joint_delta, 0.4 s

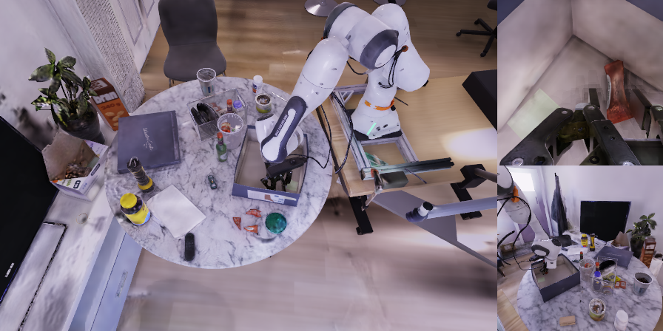R joints 25 36 -2 -126 70 146 31, 431 259 24, -15 50 -86, 96 27 -1, 36. Camera 639 800 1136, -7 -53 -85, -99 13 0

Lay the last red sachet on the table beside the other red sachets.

R495520507520507501487499
